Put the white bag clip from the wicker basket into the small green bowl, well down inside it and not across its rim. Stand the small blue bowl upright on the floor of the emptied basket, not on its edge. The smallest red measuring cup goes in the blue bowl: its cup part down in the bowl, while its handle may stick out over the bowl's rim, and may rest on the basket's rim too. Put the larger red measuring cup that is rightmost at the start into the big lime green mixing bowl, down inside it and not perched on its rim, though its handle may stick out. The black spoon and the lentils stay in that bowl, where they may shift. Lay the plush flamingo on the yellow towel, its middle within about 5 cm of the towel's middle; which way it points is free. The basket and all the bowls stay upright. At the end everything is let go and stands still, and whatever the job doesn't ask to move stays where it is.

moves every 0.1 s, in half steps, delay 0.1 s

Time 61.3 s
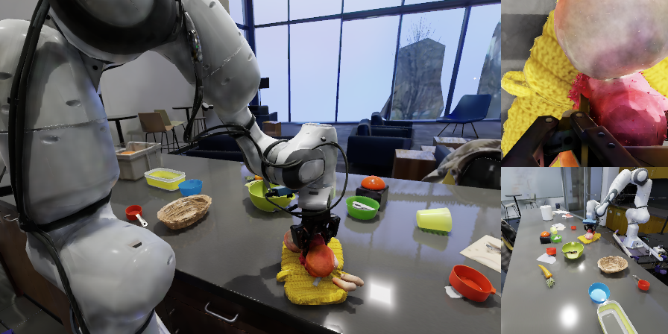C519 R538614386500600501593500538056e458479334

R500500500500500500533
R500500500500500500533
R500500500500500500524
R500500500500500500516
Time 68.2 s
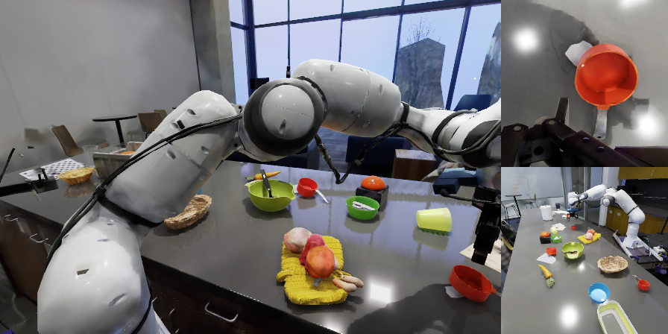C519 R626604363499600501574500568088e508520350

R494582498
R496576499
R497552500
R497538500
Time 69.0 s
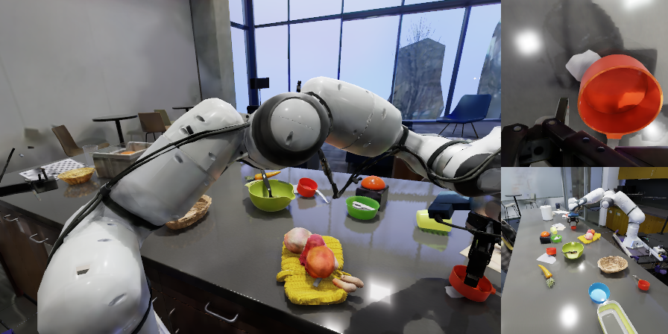C519 R625619363498600501574501568088e510524351

R497526500
R497524500
R497524500
R499518502
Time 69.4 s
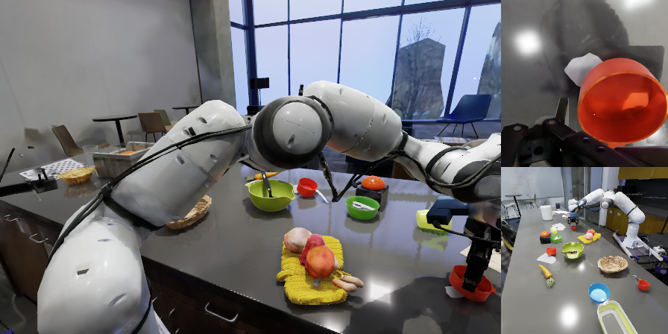C519 R625622363498600501574501568088e510525351

R499512502
R499508502
R500504500
R500504500
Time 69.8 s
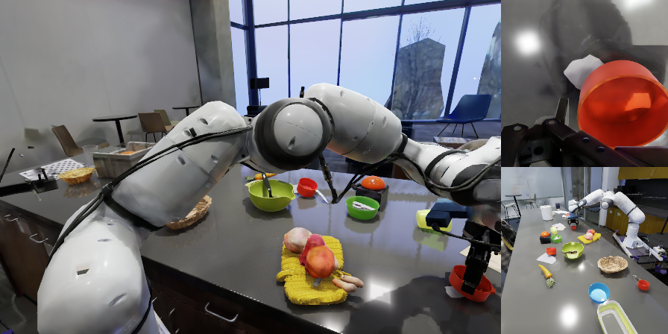C519 R625623363498600501574501568088e510525352

R500504500
R497504500
R494502501
R493498502
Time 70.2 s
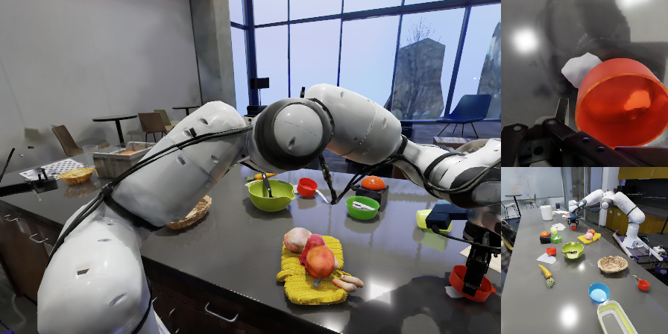C519 R626624362499600500574500568088e510525352

R493494502
R494492501
R496492499
R498494499
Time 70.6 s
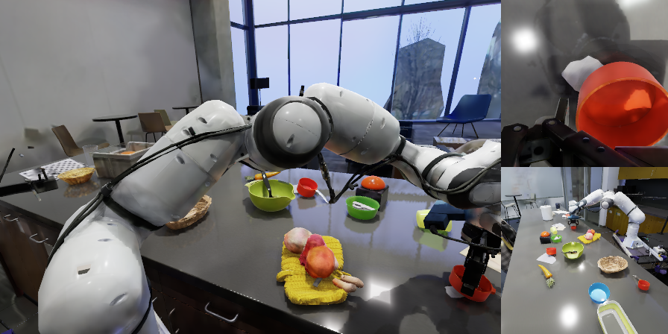C519 R625624363500600501574500568088e510524352

hold
hold
hold
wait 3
R501502498499500502460
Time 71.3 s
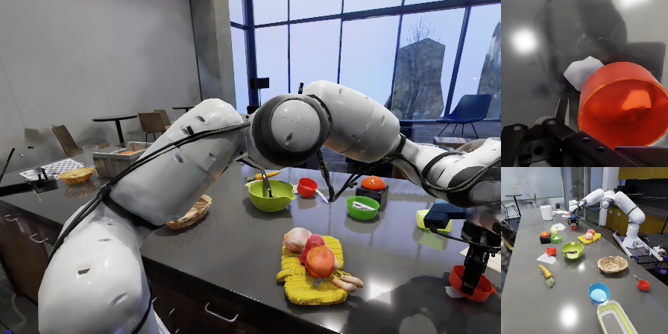C519 R625623363499600501574500567088e509524352

R501502498499500502460
R501502498499500502460
R501502498499500502460
R501502498499500502460
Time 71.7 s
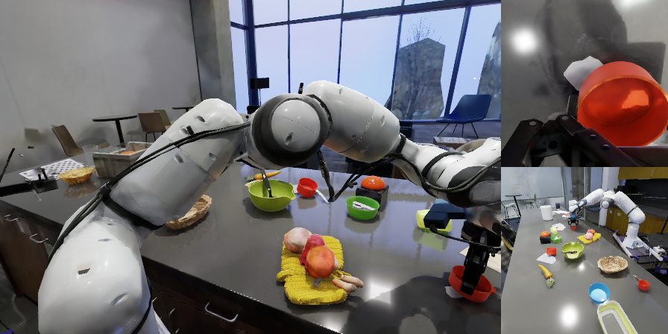C519 R625623363499600501574500567073e509524352

R501502498499500502460
R501502498499500502460
hold
hold
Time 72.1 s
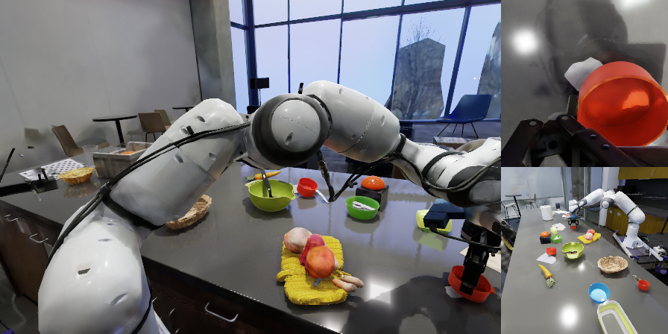C519 R624623363499600501574500568073e509524352

R504502498
R504502498
R505478497
R504452498
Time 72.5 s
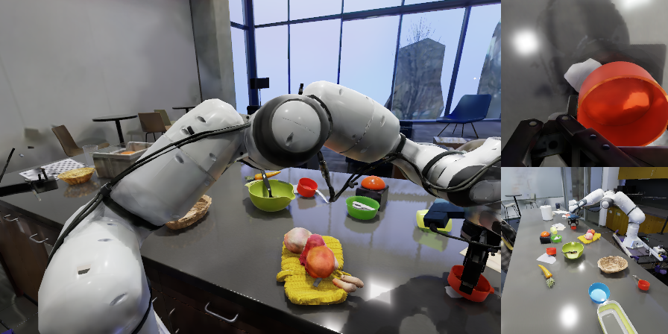C519 R624623363498600501574500568073e509524352

R501424498498496499490
R498404499498494499490
R489392501497486498490
R482388506497478498490
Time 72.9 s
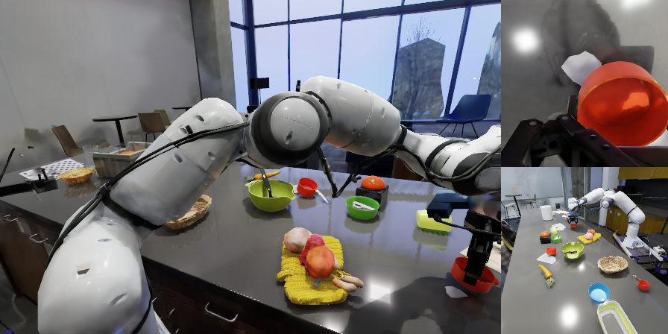C519 R626614364499600501572500570073e508522351

R472392513497472498490
R460398522497468498490
R447410535497466498490
R433422544497466498490
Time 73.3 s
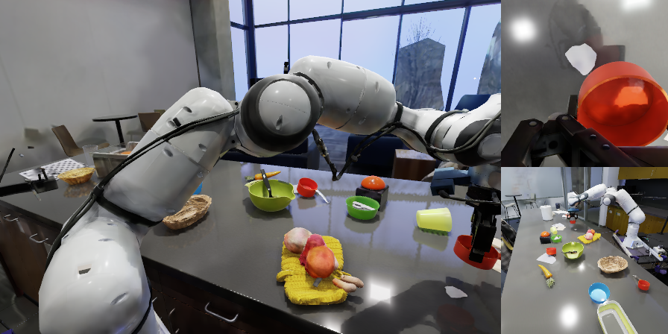C519 R625599367501600499561500579073e505515351

R419442551498466499490
R408458555498466499490
R404474557500466497490
R405486560500466497490
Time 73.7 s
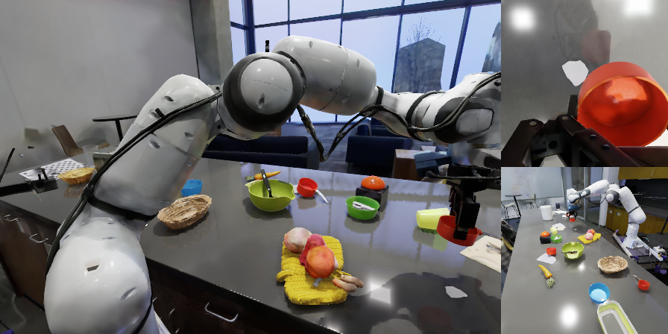C519 R616592375501600498548501588073e498508353

R403492561501466496490
R403496561501466496490
R405496560502466494490
R405494560502466494490
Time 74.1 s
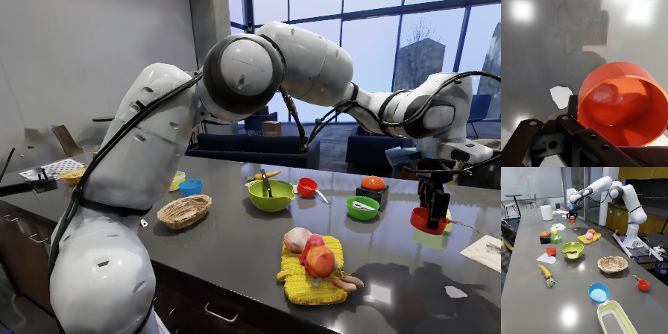C519 R606592386502600497533502594073e490501355

R404492557503464492490
R404492557503464492490
R404492557503464492490
R404492557503466492490
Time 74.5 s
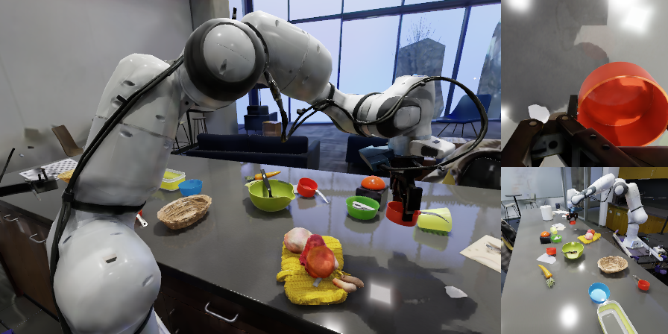C519 R595592396504600498517502599073e483496355

R407492557503466492490
R407492557503464492490
R408492555503464492490
R408492555503464492490
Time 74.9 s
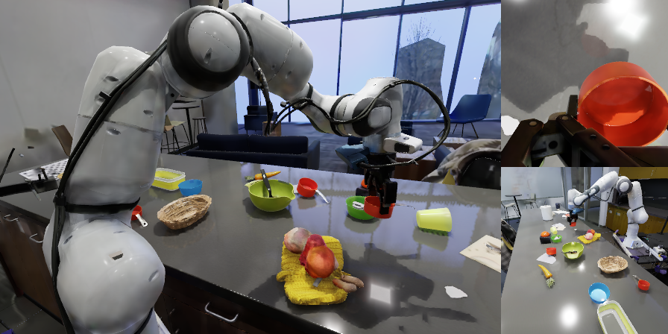C519 R585592406506600499501501600073e477492354

R411492555503466492490
R411492555503466492490
R413492556503466492490
R414492554503464492490
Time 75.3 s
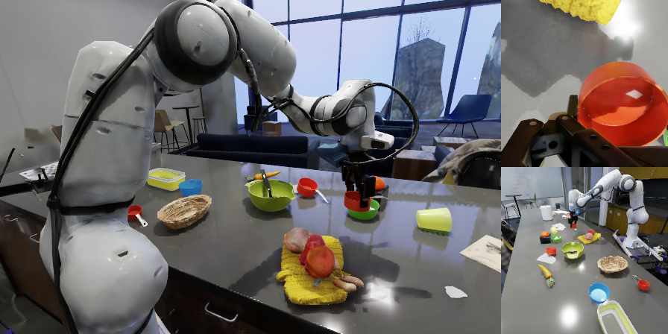C519 R574592416508600500485501599073e472489354

R414492554505464494490
R414492554505464494490
R415492553506464492490
R415492553505464491490
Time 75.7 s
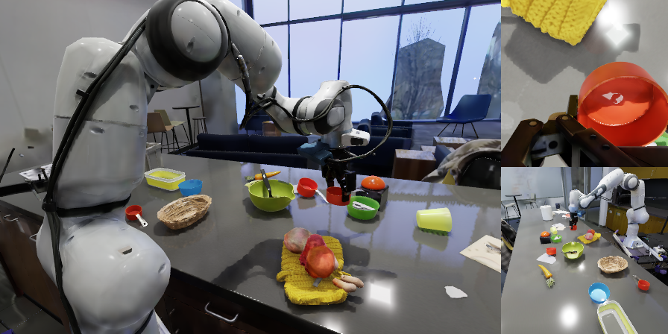C519 R563592426509600502469501595073e468487354

R415494553506466492490
R415494553505466494490
R418492552505466494490
R418492552505464494490
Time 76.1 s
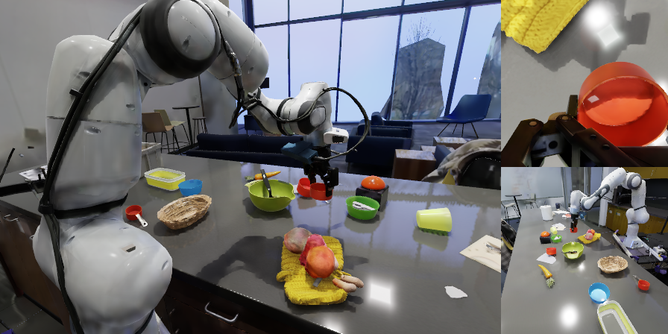C519 R552592436510599505454500589073e465486354

R420492554506464492490
R420492554506464492490
R421492552506466492490
R421492552506466492490
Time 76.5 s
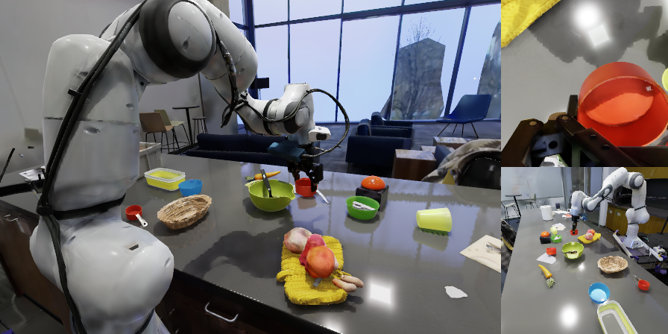C519 R542592446510599508440500580073e463486355

R421492552506466492490
R421494552506464492490
R422494551507464495490
R424496552507464495490
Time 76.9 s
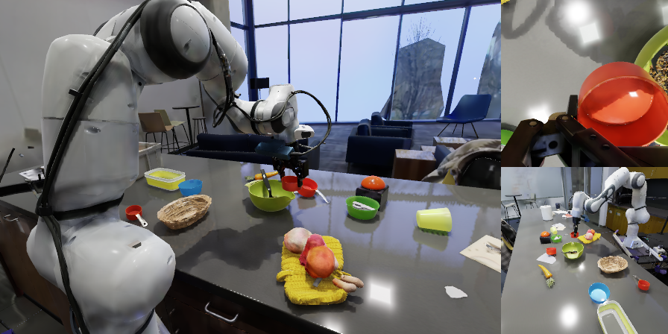C519 R531592456510599511427500569073e460486356

R425500553507466495490
R425504556507466495490
R426516559507468495490
R430526560507470495490
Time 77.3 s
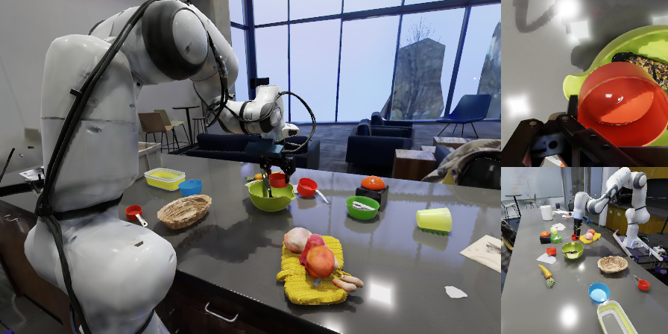C519 R520592464509599514417500556073e459486358

R442546554507476495490
R454564545505482497490
R472574529505490497490
R488574516505494497490
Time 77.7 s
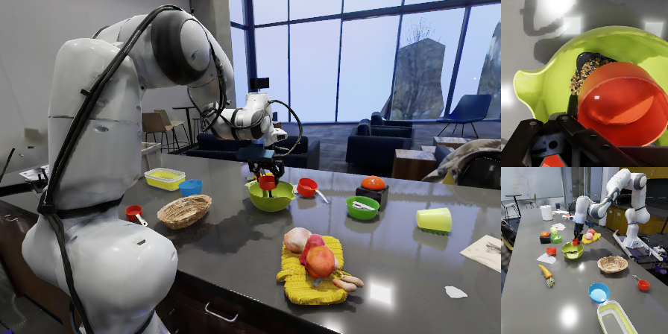C519 R512599471508598516412500548073e459488362

R495564506505496497490
R497542500505496497490
R496530499
R494524498
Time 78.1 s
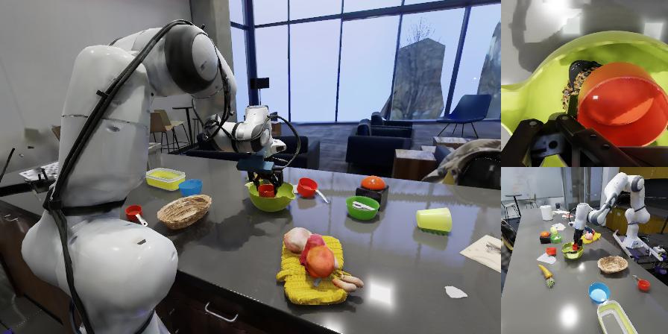C519 R513608473508598516412500547073e461491366

R494522495
R494522495
R494520495
R492520497
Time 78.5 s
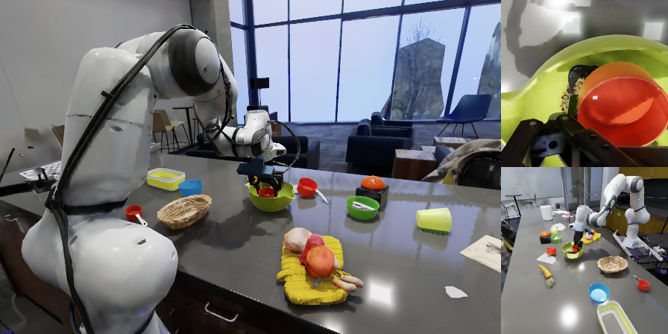C519 R513612473508598516412500547073e461493368

R492518497
R494518495
R494512495
R494506495
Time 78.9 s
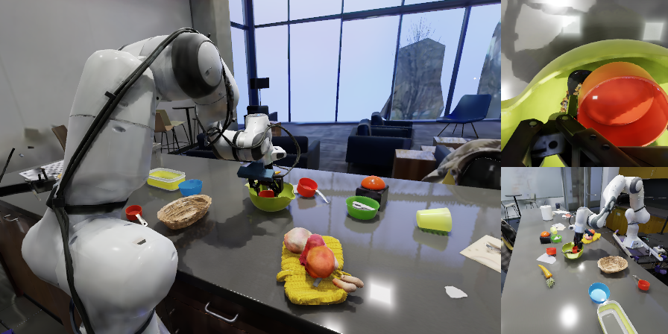C519 R513615473509598516412500547073e462493369

R492500497
R492498497
R492498494
R491496493
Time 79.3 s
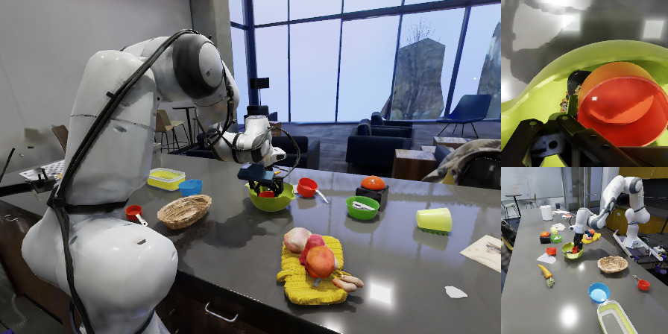C519 R513616473509598518411500547073e462494369

R492494494
R494490495
R495490496
R500494497
